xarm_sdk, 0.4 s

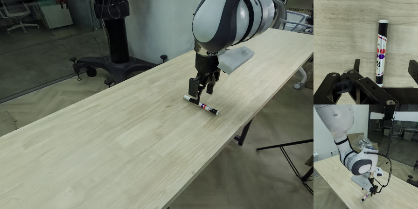R 531 -112 42, -1 0 -100, -1 100 0, 77. Camera 279 338 409, 58 -53 -62, -70 -71 -4
arm.set_servo_cartesian([531.5, -111.5, 42.4, 180.0, -0.7, -179.4])
arm.set_gripper_position(744)

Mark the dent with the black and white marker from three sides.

arm.set_servo_cartesian([535.9, -112.5, 18.2, 180.1, -0.3, -179.4])
arm.set_gripper_position(485)
